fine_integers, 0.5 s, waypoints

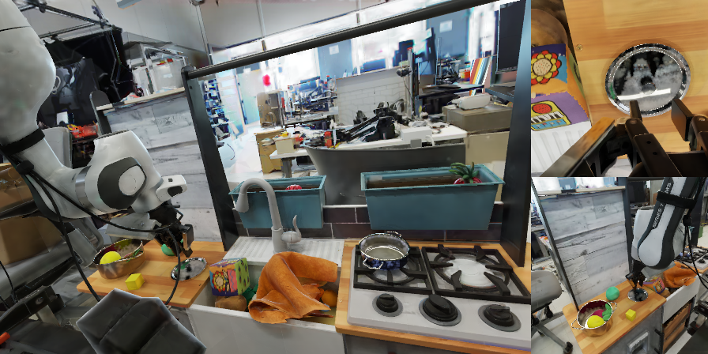R 630 116 60, 22 0 -98, 1 100 0, 36. Camera 184 -382 411, 86 41 -30, 37 -91 -19
63038,11598,5977,112,29227,10,3591

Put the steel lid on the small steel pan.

63579,11728,1682,48,29223,36,3600
